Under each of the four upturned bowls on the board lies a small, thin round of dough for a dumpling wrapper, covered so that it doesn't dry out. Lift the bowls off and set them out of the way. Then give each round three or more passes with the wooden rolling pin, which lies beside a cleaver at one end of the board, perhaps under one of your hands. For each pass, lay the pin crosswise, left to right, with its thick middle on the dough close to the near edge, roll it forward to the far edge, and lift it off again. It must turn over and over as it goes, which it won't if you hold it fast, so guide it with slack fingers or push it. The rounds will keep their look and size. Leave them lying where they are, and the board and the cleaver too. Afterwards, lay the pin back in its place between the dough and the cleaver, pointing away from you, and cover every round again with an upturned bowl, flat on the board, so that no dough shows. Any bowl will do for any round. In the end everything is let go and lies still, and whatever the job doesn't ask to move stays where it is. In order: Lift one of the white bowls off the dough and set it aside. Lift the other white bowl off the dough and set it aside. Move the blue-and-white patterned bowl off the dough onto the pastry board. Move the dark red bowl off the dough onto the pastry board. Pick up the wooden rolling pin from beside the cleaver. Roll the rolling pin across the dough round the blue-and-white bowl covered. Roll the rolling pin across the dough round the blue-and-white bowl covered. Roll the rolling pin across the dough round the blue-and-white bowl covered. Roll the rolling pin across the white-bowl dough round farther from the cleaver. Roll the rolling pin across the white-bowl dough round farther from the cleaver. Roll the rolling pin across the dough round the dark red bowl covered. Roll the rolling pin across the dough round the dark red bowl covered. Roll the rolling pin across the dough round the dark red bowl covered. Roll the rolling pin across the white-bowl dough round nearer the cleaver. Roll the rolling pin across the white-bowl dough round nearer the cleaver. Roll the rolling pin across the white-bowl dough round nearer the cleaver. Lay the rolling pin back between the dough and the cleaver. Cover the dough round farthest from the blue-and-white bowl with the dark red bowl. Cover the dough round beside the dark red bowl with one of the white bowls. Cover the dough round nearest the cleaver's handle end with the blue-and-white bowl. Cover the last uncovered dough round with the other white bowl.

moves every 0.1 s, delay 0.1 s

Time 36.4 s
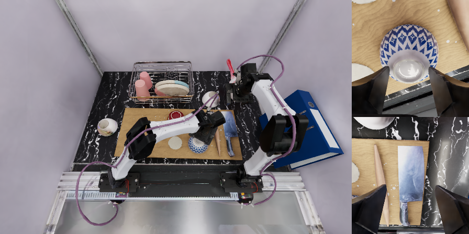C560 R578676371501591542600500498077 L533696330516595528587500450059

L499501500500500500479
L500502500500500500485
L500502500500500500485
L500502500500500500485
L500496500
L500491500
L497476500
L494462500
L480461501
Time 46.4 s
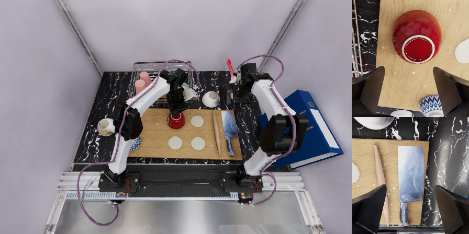C560 R578676371501591542600500498077 L499684369526597505522500402078

L507506492497504502500
L505504491497503502500
L504504491497502502500
L504504491497502502500
L504504491497502502500
L504504492497502502500
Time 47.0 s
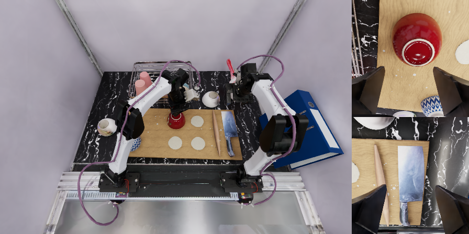C560 R578676371501591542600500498077 L500684369525597504519499402078

L502504495497501502500
L501503498
hold
L499498501
L499497502
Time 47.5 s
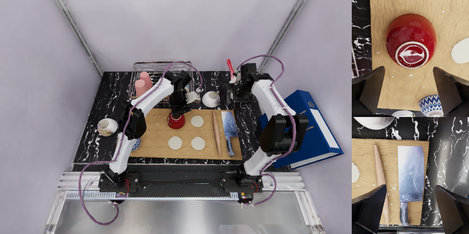C560 R578676371501591542600500498077 L501686367523597501518497402078

L500498502
hold
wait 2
L501507499501500499495
L504513498501500499495
L504516497
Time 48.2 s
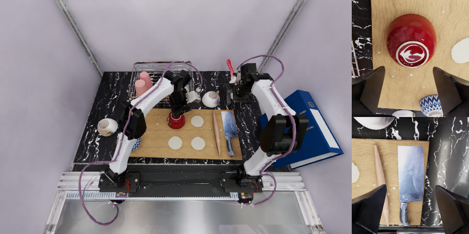C560 R578676371501591542600500498077 L501686367523597501518497402075

L505512498
L506508499503499498500
L506506499503499498500
L505504498502499498500
L505502499503499498500
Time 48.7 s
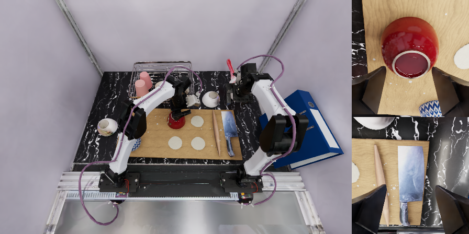C560 R578676371501591542600500498077 L502693366522597499517496402074

L504502499503499498500
L503504498
L502501498
L503498500503499498500
L503497501503499498500
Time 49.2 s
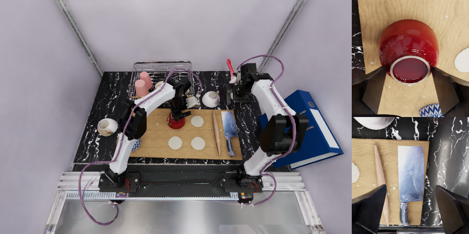C560 R578676371501591542600500498077 L502695366523597499517495402074

L503497501503499498500
L503497501503499498500
L503497501503499498500
L503497501503499499500
L503498501
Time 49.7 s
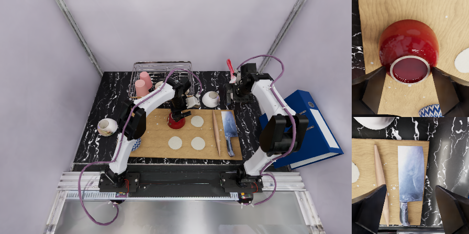C560 R578676371501591542600500498077 L502695365523597500517496402074

L502498501
L502498501
L502498501
L501498501
L500498501
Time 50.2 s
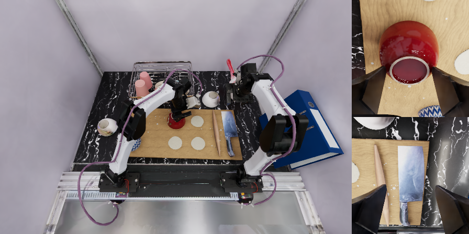C560 R578676371501591542600500498077 L502695365524597501518497402074

L500498501
hold
hold
L500498501
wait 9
L500498501500500500471
L500498501500500500471
L500499500500500500475
L498505499498500501485
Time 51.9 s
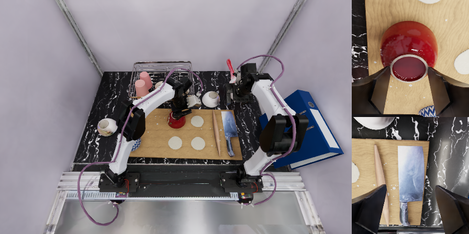C560 R578676371501591542600500498077 L503693366525597503518499402059

L497506498498500501485
L497505498498500501485
L497503498
L497501498
L497491498
L498481498
L485471498
L472468499
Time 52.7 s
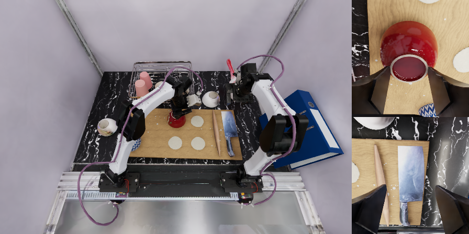C560 R578676371501591542600500498077 L504688367526596505518500402060

L456481496497500502490
L446484496497500502490
L442484497
L445486497
L448491496499503498490
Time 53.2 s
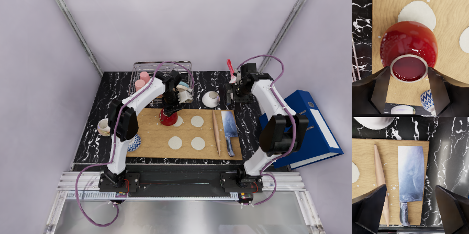C560 R578676371501591542600500498077 L487685367522597503521498402060

L452494496499504498490
L453495497500504497490
L453495499501504497490
L454494498501504497490
L454494498501504497490
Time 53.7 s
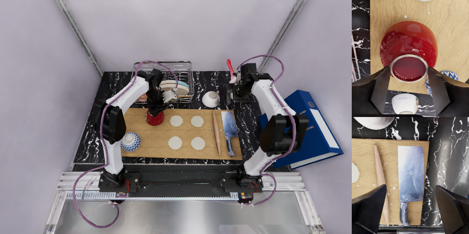C560 R578676371501591542600500498077 L470684367522598501521497402060

L454495498501504497490
L454497496500504497490
L454497496500504497490
L454497495499504497490
L456498493499504497490
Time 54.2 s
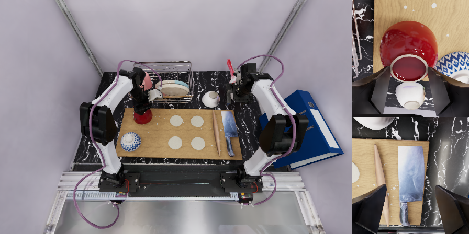C560 R578676371501591542600500498077 L451683369522597503521499402060

L469498491498504498490
L477505488497504498490
L485510488497504497490
L485514487497504497490
L486512491498503497490
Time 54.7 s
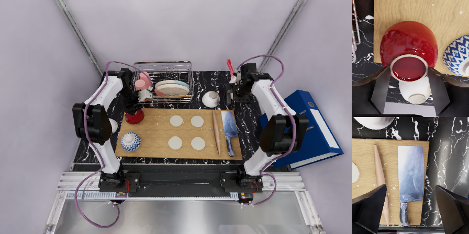C560 R578676371501591542600500498077 L440686369523597502519498402060

L490510495500502497490
L496508496501502497490
L500509495500502497490
L500509494500501497490
L500508495
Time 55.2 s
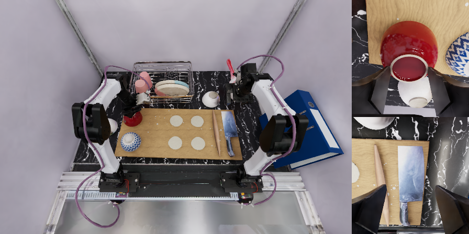C560 R578676371501591542600500498077 L437690369523597501518497402060

L500509494
L500506494
L500503495
L500500495
L500500494
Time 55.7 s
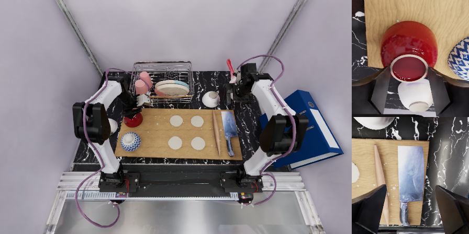C560 R578676371501591542600500498077 L437693369523597502518498402060

L500500493499501497490
L500500492498501497490
L500499493
L500498495
L500498495
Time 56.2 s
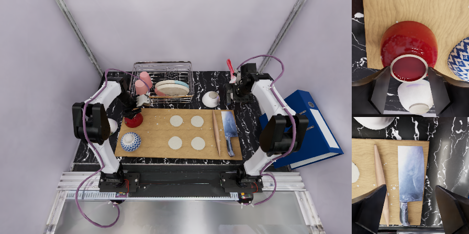C560 R578676371501591542600500498077 L437693368525597502517498402060

L501499496
L500500497
L500501498
L500501498
hold
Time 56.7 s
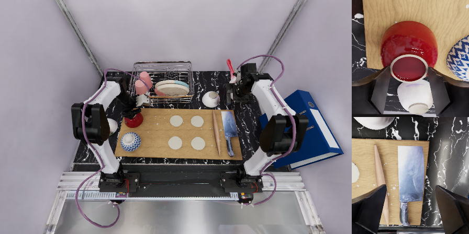C560 R578676371501591542600500498077 L437693368526597502517497401060

hold
hold
hold
R497501494500500500492 L500502500500499501515
R494502488500500500492 L500503500500499501515
R489504476501500500494 L499503500500499501514
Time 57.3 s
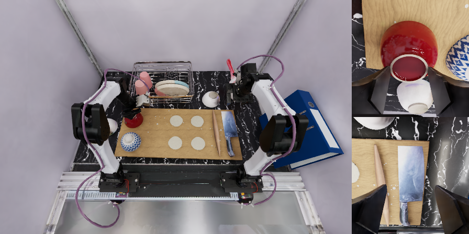C560 R578676371501591541600500498073 L437693368526597502517497401066

R485504466 L500503500
R479500461504501500500 L500490500
R477498461506501500500 L499476500
R479500463505502499500 L506464496500501498500
R482504463504503499500 L512453493502503496500
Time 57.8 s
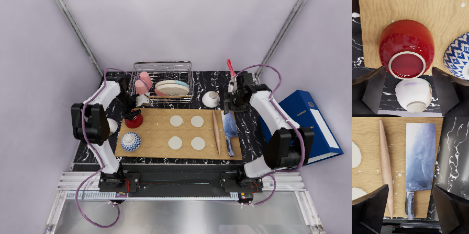C560 R572679357499591541600501499070 L437691367526597500517496402074

R488503474503503498500 L513462491501503496500
R491504477503503498500 L522478482500505493500
R492503479503503498500 L531493477499508490500
R491505475503503498500 L540503471499511487500
R493503481502503498500 L534505477499509489500
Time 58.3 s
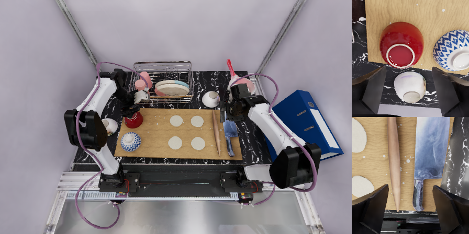C560 R566680346499591543600501499070 L441680362532595502514497401074

R493503481503503499500 L535505480500509489500
R494504479502503498500 L537506483501509488500
R492508473501503498500 L542509477501511486500
R494505479501502498500 L536506483502509488500
R495506478501503498500 L536504484503509487500
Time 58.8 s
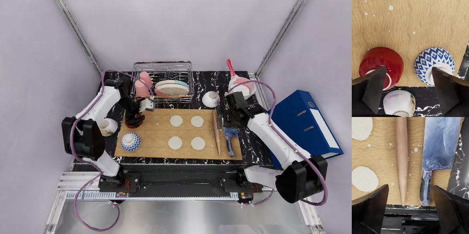C560 R562681338499589545600502499070 L453681349543590495503492400074

R496508476500503497500 L538504484503509486500
R494511470500503497500 L543507478502511485500
R497508476500503497500 L536506484501509487500
R500511480500504497500 L537505484502508487500
R501515482500505497500 L538505483502508486500
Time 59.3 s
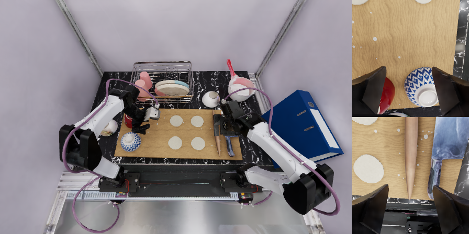C560 R557682331498589546600503500070 L463682340554584491492494401074

R500520480500504497500 L543506476501510484500
R500516485501503497500 L537503482500507487500
R501515492502503498500 L537502484500506486500
R502515498503503498500 L536503484500506487500
R502518499502503498500 L537505481500507487500
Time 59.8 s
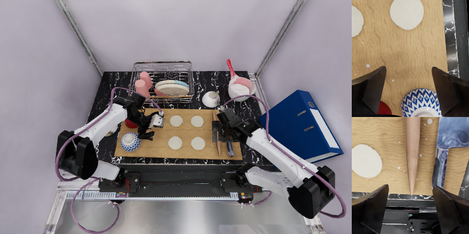C560 R556688325499590545600502498070 L474684332563576486481497402074

R502516499502502498500 L535503483500506487500
R501511501503502498500 L528501490500504489500
R501510501503502498500 L525501493499503490500
R502510501503501498500 L522501494499503492500
R503510501502501497500 L521502493499503493500
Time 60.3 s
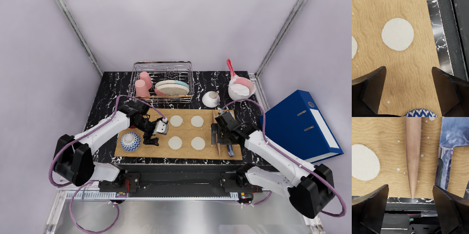C560 R556693324500589545600502497070 L482685325570569482474500403074

R504509501502501497500 L519501493499503493500
R504507502502501497500 L517500494499502494500
R504508501502501497500 L517501495499502494500
R504509500502501497500 L516501494499502494500
R504509500501501497500 L516502494499502495500
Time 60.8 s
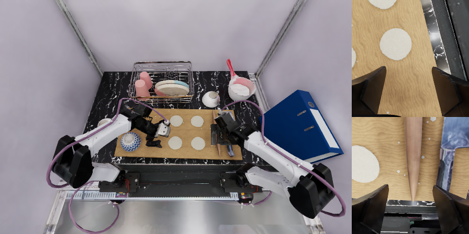C560 R556694324499589545600502497070 L485685323572566480472502404074

R504507500501501497500 L513501496499502495500
R504505500501501497500 L511500498499502496500
R504505500501501497500 L509500500499501497500
R504505499501501497500 L508501499498501497500
R504505499501501497500 L508501499498501498500
